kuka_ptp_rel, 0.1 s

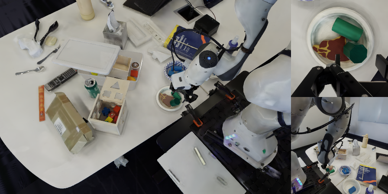R joints -53 42 34 -151 -130 161 -3, 305 40 82, 14 7 -99, -95 -26 -15, 62. Camera 60 470 978, 35 -30 -89, -63 -78 1

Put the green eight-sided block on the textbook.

PTP_REL {A1 0.06, A2 1.56, A3 -0.33, A4 0.88, A5 -0.59, A6 -0.65, A7 -0.11}
GRIP(62.0)
